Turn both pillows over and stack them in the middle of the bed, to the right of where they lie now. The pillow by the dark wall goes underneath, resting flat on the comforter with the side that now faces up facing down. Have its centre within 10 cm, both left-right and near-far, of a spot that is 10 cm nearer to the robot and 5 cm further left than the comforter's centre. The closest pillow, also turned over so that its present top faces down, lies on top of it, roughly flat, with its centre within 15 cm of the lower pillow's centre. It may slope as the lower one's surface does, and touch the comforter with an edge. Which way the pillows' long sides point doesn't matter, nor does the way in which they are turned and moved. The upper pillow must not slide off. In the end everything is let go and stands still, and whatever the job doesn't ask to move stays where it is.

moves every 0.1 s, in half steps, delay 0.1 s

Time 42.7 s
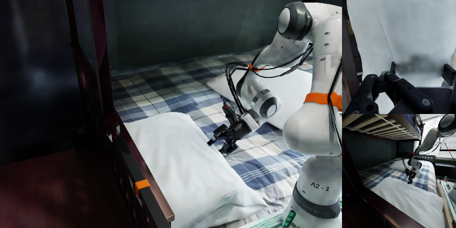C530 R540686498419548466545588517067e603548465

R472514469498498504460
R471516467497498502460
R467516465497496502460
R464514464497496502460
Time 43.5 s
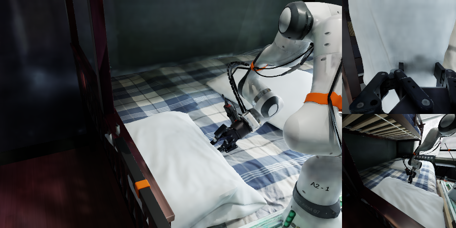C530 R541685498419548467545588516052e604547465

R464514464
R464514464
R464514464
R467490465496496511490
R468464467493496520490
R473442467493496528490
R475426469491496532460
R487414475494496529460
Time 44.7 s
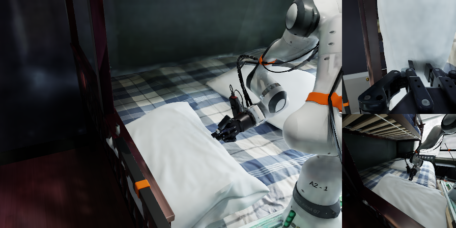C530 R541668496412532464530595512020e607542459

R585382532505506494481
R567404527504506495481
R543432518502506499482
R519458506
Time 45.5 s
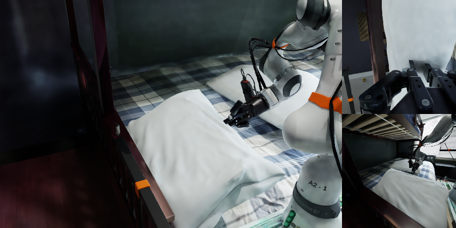C530 R552655500414538467535592514019e608534449

R497480502498502507490
R496482505
R496486505
R495490506
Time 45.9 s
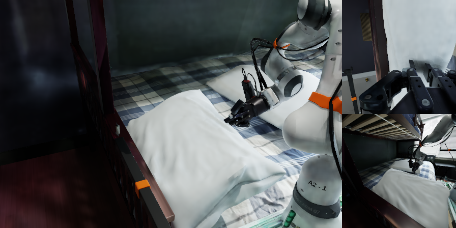C530 R553654500413536467533593513019e609534449

R495494506
R495496506
R498498507
R499500506
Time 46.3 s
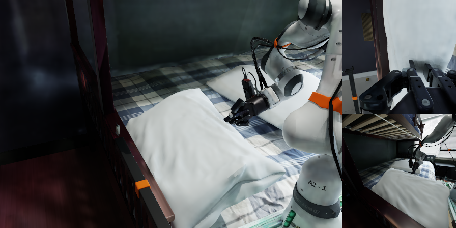C530 R552653500413535467533593513019e609534449

R499502506
R500502503
hold
hold
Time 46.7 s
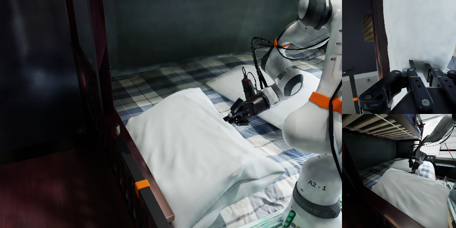C530 R552653500412535467533594513019e609533447

hold
R518462514514498489490
R535420527526496481490
R552380536537494470490
R564356537544492462490
R568346532545492460490
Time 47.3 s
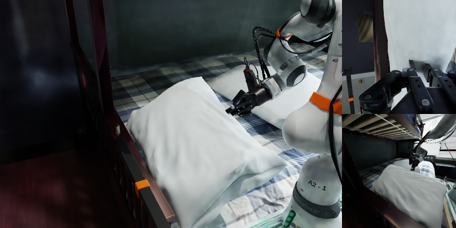C530 R557640507416546471539588526019e607529437

R567350527545494460490
R566356529545494460490
R567364530543494461490
R566370536543494461490
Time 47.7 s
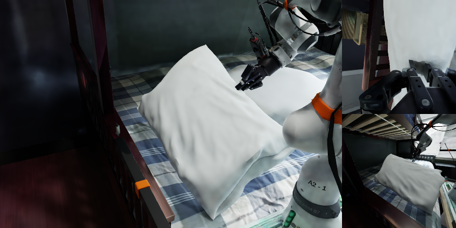C530 R565617511427565481552572545019e603522417

R568372542544492462490
R565380544543488464490
R563388545542484462490
R558400544537480463490
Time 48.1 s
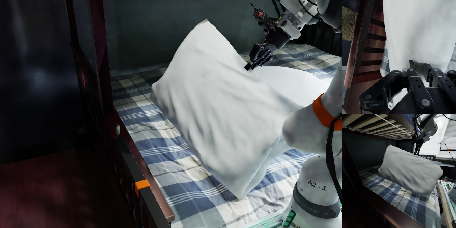C530 R573599515440580492560551561019e600521404

R553408545537474463490
R546416546536470464490
R544418547537466463490
R543420548537464463490
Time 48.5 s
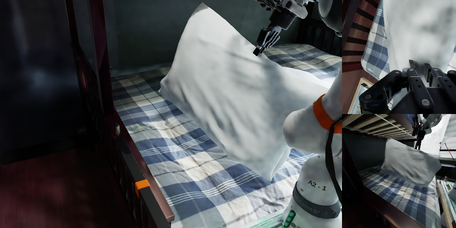C530 R579586518455589498559531574019e599521399

R542420551537462463490
R542426551538460467490
R542432554539458469490
R543444555541456475490
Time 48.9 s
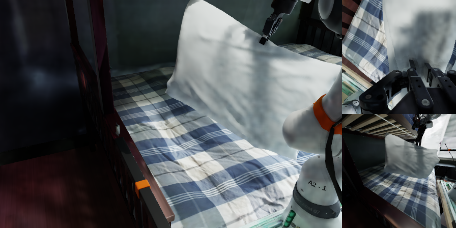C530 R584578520468595504550513585018e598521398

R543456558542454479490
R543466562545452484490
R547472564547450486490
R547478564548450487490
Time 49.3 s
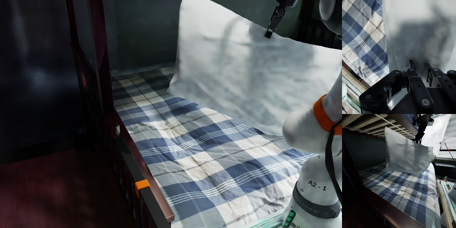C530 R589572525473595513529495596018e598521396

R548482562548450487490
R547486560548452487490
R545488561549454489490
R551496569554458492490
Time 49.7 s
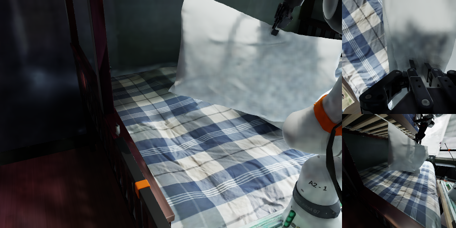C530 R596572530473593523506478597018e600521395

R557502574556462496490
R564512580557468500490
R569518583556474501490
R560516575549480499490
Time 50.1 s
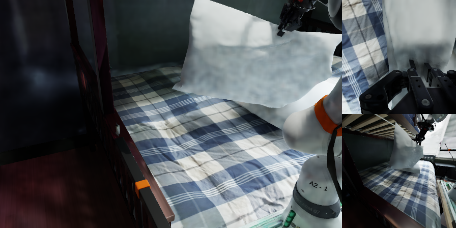C530 R605575537466586537492458590018e602521395

R561520579549484499490
R563522585549484499490
R563520585546486498490
R570524588548488497490
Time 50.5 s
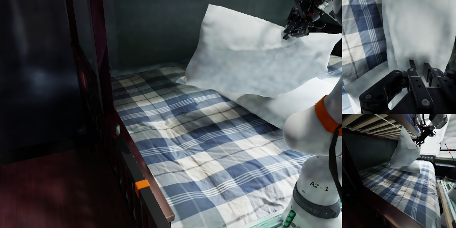C530 R613580544458576549487441580018e605521397

R575526591548490497490
R572524588546490496490
R577528587545492494490
R580528588545492494490
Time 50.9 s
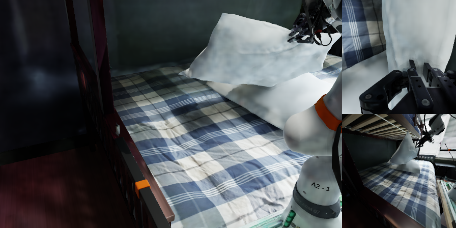C530 R620584552452565559486428568018e608521404

R578524586542492494490
R581528589542492494490
R581530589542492494490
R577532587540492493490
